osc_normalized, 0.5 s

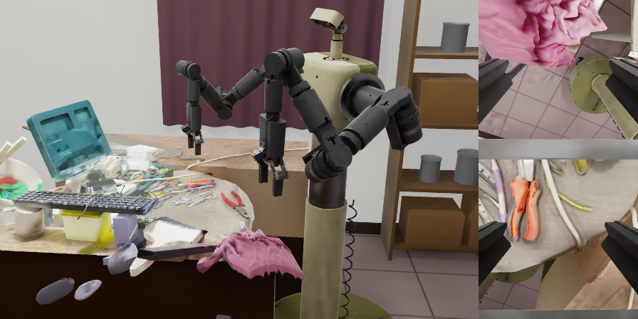R 405 -410 131, 2 1 -100, 4 -100 -1, 78. L 419 410 293, 1 -1 -100, 1 -100 1, 78. Camera 949 1611 857, -32 -88 -34, -94 35 0

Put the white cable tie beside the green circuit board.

[0.108, 0.182, -0.055, -0.009, -0.057, 0.293, -1.00, 0.000, -0.003, 0.001, 0.000, 0.000, 0.000, -1.00]
